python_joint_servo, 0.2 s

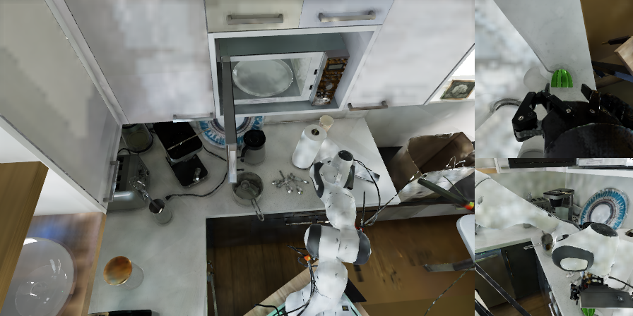R joints -35 20 -15 -106 7 125 -94, 422 -470 53, 0 1 -100, -65 76 1, 81. Camera 115 309 1439, 45 -28 -85, -53 -85 0
arm.servo_j([-0.604, 0.346, -0.259, -1.843, 0.123, 2.180, -1.632])
arm.gripper.move(0.081)

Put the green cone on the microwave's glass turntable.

arm.servo_j([-0.605, 0.399, -0.256, -1.807, 0.130, 2.196, -1.634])
